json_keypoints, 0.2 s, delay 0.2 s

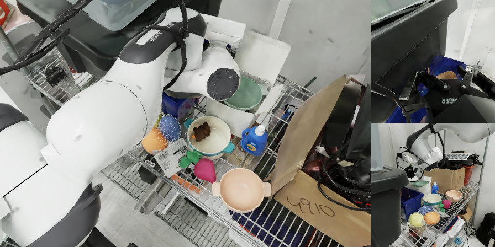R 906 111 170, 61 60 -52, 60 -78 -20, 84. Camera 354 -291 856, 38 33 -86, 66 -75 0
{"arm": {"points": [833.2, 39.4, 232.2, 875.1, 151.7, 179.9, 937.0, 70.8, 159.2]}}

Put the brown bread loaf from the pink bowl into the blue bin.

{"arm": {"points": [777.1, -9.3, 316.5, 789.0, 89.8, 232.1, 869.0, 24.1, 229.8]}}
